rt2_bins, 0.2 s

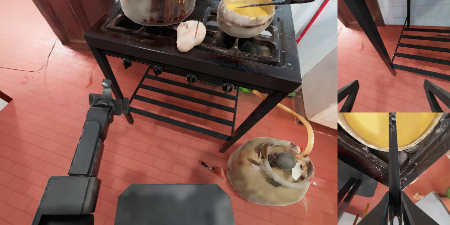R 698 -310 167, -7 -4 -100, 34 -94 1, 18. L 599 270 -165, 83 8 -55, -2 -98 -18, 99. Base. Camera 216 28 360, 51 0 -86, 0 -100 0

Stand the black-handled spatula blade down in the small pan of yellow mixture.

0 134 128 120 128 129 127 255 128 128 128 128 128 128 3 128 128 128
